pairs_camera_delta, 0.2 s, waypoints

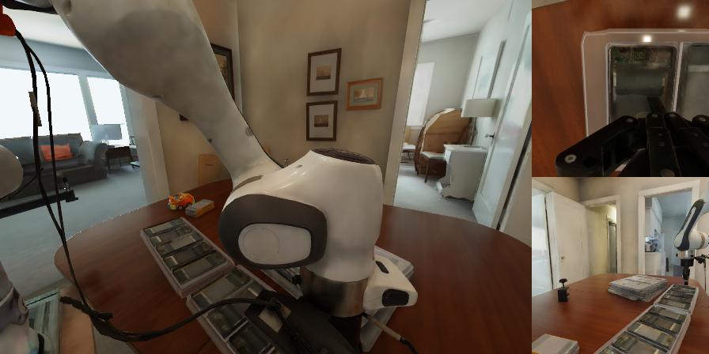R 90 307 320, 2 97 26, -71 -17 68, 0. Camera 438, -2 -96 -29

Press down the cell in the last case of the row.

position x=+16 y=+19 z=+8 rotation rx=+1.0 ry=-0.5 rz=-0.1 grip=+1
